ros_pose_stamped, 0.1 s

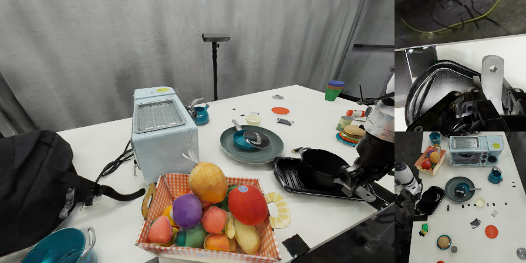R 391 50 70, 0 0 -100, 41 91 0, 26. Camera 413 511 434, 68 -50 -53, -62 -79 -6
pose: {position: {x: 0.3907, y: 0.0503, z: 0.0697}, orientation: {x: 0.212, y: 0.977, z: 0.000, w: 0.000}}
gripper: {position: 0.0262}

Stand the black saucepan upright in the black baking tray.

pose: {position: {x: 0.3907, y: 0.0503, z: 0.0697}, orientation: {x: 0.212, y: 0.977, z: 0.001, w: 0.001}}
gripper: {position: 0.0519}
